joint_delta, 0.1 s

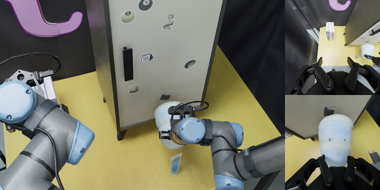R joints -21 -101 -125 -38 60 83, 413 -10 237, 49 -10 -87, -26 -96 -4, 65. L joints -46 -54 -111 -84 69 40, 379 412 570, 48 -3 -88, -1 -100 3, 88. Camera -190 322 1307, 60 -20 -77, -32 -95 0

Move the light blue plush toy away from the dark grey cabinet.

R549372562568502477461
